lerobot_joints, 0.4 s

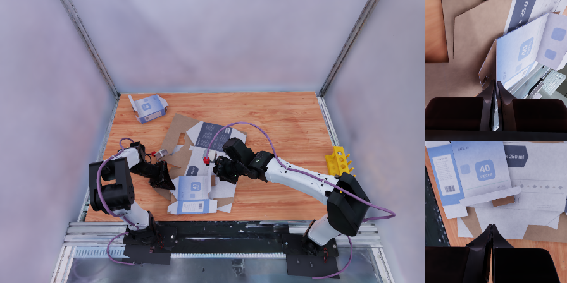R joints 53 92 67 -27 -17 -21, 210 39 117, 10 65 -75, 99 -17 -1, 0. L joints 15 93 44 -51 43 14, 195 243 36, 5 -69 -72, 6 -72 69, 2. Camera -146 34 953, 53 5 -85, 6 -100 -2
{"right_j1.pos": 53.5, "right_j2.pos": 92.4, "right_j3.pos": 67.0, "right_j4.pos": -26.6, "right_j5.pos": -17.5, "right_j6.pos": -20.5, "right_grip.pos": 0, "left_j1.pos": 14.5, "left_j2.pos": 92.9, "left_j3.pos": 44.0, "left_j4.pos": -50.5, "left_j5.pos": 42.5, "left_j6.pos": 13.6, "left_grip.pos": 3}

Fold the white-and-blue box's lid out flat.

{"right_j1.pos": 53.5, "right_j2.pos": 92.4, "right_j3.pos": 67.0, "right_j4.pos": -26.5, "right_j5.pos": -17.4, "right_j6.pos": -20.5, "right_grip.pos": 0, "left_j1.pos": 14.5, "left_j2.pos": 92.9, "left_j3.pos": 43.5, "left_j4.pos": -50.4, "left_j5.pos": 44.5, "left_j6.pos": 13.2, "left_grip.pos": 0}
